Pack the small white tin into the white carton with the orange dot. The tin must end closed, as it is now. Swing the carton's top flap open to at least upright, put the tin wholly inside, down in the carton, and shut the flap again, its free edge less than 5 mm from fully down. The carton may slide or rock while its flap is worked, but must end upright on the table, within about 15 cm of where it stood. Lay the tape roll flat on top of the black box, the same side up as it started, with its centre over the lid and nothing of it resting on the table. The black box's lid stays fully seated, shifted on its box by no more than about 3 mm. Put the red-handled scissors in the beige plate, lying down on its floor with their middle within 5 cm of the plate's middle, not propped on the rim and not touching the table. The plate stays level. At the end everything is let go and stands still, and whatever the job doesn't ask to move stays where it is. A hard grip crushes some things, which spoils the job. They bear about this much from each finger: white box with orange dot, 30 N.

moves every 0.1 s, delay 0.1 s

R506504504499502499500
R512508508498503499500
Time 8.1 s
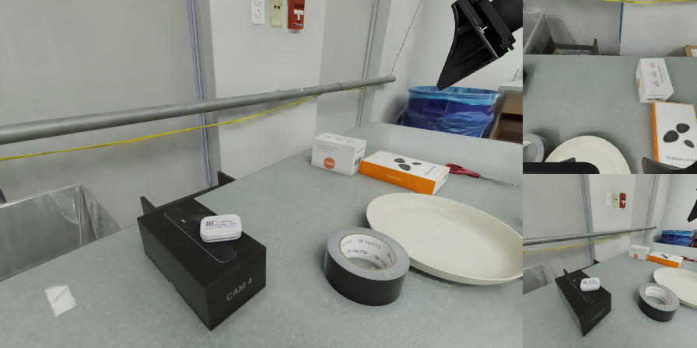C524 R578508369443565549565501576075

R524517515496506498500
R534525521494509496500
R543536525492510494494
R548542526490511493494
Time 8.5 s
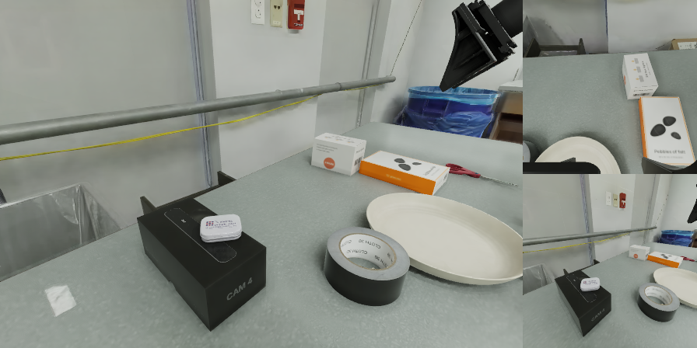C524 R586511376448567553573501569073

R550547527489511493494
R549549528488511493500
R548550528488510494495
R547549528488510494500
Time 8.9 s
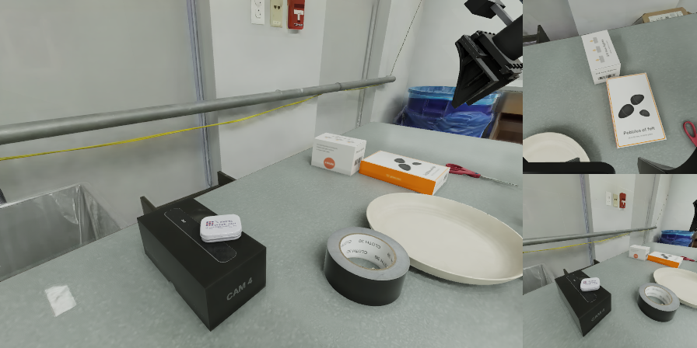C524 R603521387462574555584502555065

R548547528488510495500
R547547528489510495500
R548545529489510495496
R548542530490511495500
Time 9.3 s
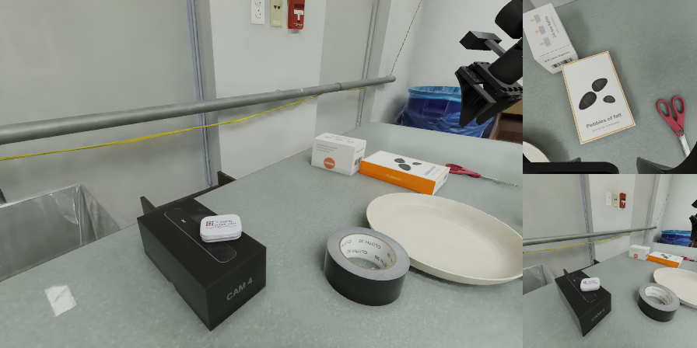C524 R620534398475582551591503540062

R547540532491510495495
R546538534492510495500
R541539530491507495500
R538541526489505494500
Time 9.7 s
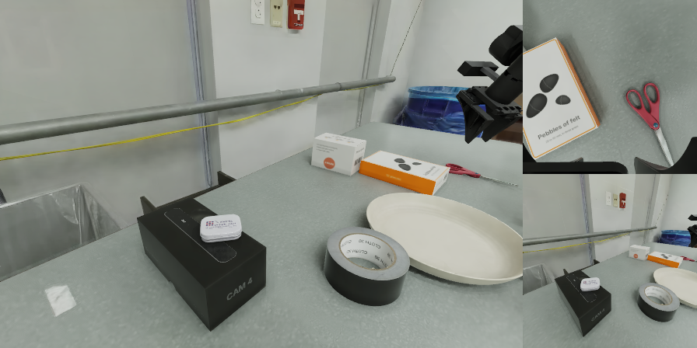C524 R635547408485588544596503528057

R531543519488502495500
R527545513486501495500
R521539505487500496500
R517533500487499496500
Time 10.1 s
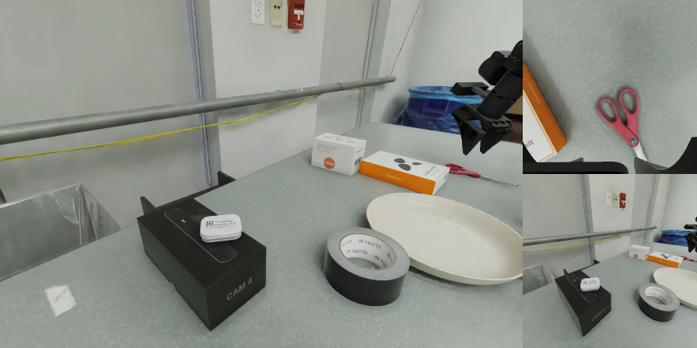C524 R645559417490592537597501523057

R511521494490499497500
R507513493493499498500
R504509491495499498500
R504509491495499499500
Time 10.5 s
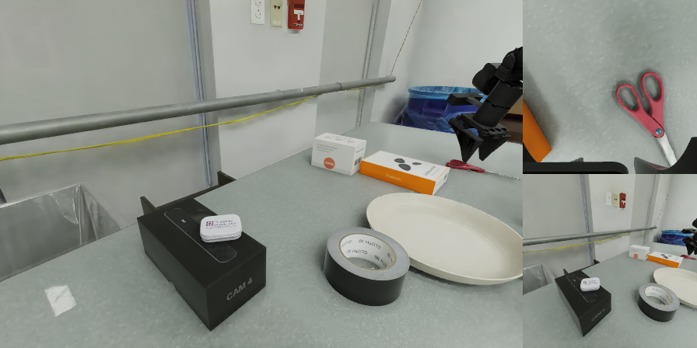C524 R647563418491594532597501524057

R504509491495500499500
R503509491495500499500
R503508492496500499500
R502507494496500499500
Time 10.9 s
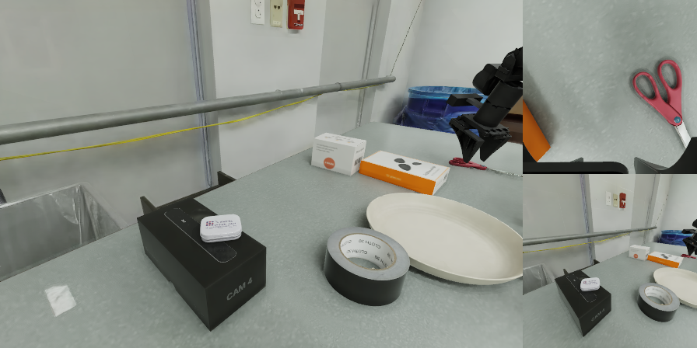C524 R648564418492595531597501524057

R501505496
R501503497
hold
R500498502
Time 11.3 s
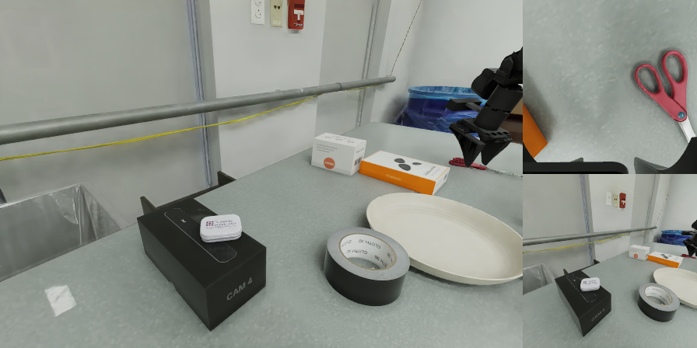C524 R648566416493596527597501524057

R500498502
R499498502
R500498502
R499498502
R500498502
R500498502
R500499502
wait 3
R506500506500496500500
R512501512500491500500
R521504518499486499500
R525508518496482499500
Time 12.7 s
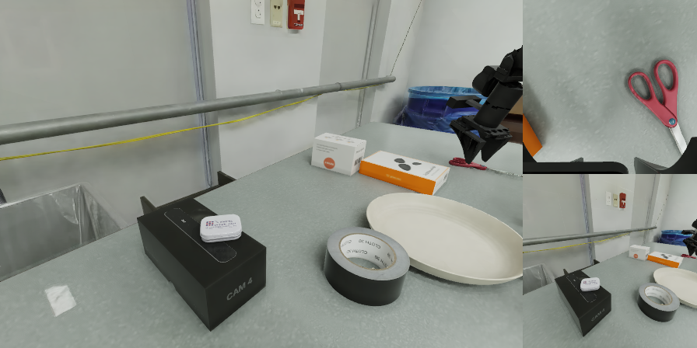C524 R651564420493595529596499528057

R525512515494479500500
R523512513493477501500
R521511510492476501500
R520510510492476501500
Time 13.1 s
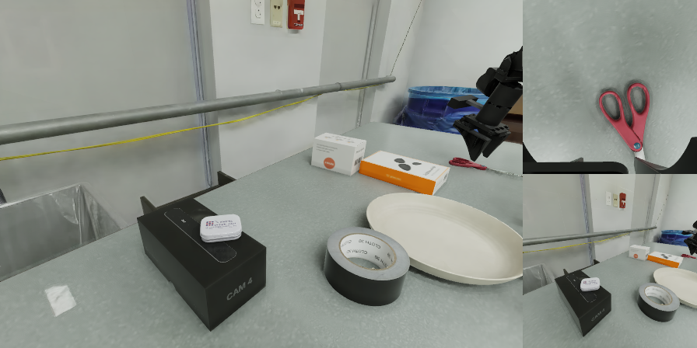C524 R661566429491596527590496543057

R516511506492478501500
R512512501492481502500
R505516494492486503500
R501520492493489503500
